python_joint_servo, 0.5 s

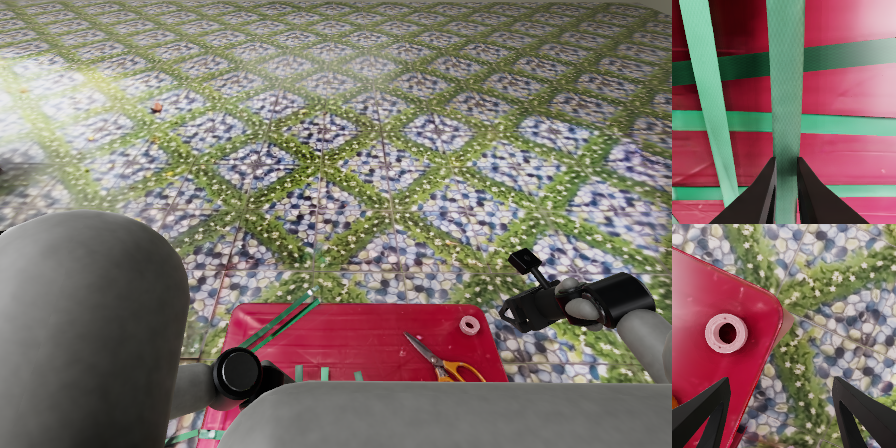R joints 23 49 10 -125 14 58 -29, 425 -317 103, 40 17 -90, 41 -91 1, 65. L joints -9 64 -67 -122 -87 -22 -56, 216 136 46, -1 0 -100, -3 100 0, 13. Torso joints 505. Base. Camera 63 60 733, 69 1 -72, 1 -100 0
right.servo_j([0.407, 0.852, 0.177, -2.179, 0.245, 1.011, -0.508])
right.gripper.move(0.065)
left.servo_j([-0.154, 1.124, -1.166, -2.122, -1.517, -0.388, -0.979])
left.gripper.move(0.013)
torso.move(0.505)
base.move(0.000, 0.000, 0.000)

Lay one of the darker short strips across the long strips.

right.gripper.move(0.066)
left.servo_j([-0.137, 1.112, -1.140, -2.020, -1.578, -0.415, -0.891])
left.gripper.move(0.008)
base.move(0.000, 0.000, 0.001)
